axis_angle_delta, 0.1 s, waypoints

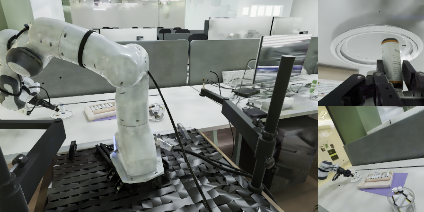R 626 356 49, 41 -58 -70, 82 57 0, 23. Camera -618 106 525, 88 -29 -38, -31 -95 0

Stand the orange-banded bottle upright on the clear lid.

position: 0.4 0.1 -0.6; rotation: 0.12 0.33 0.93 0.8; gripper: 0.4
